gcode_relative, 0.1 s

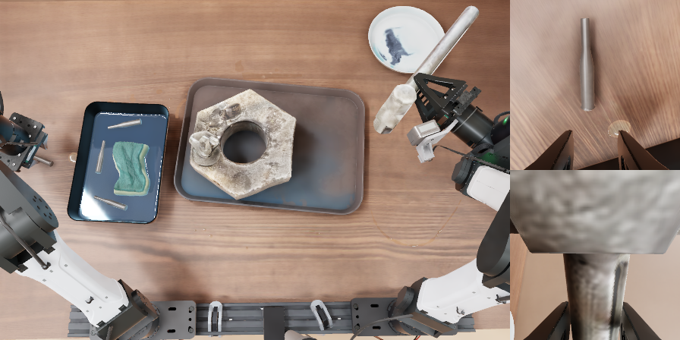R 404 -265 218, 71 70 1, -1 0 100, 31. L 335 485 65, 6 -1 -100, 92 -40 6, 29. Camera 28 40 913, 30 -1 -95, -2 -100 1

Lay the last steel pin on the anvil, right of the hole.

T1 G91 G1 X0.0 Y0.0 Z0.0 A0.0 B0.0 C0.0 S0.0
T2 G91 G1 X0.7 Y1.3 Z-0.9 A0.1 B0.0 C-0.2 S29.8
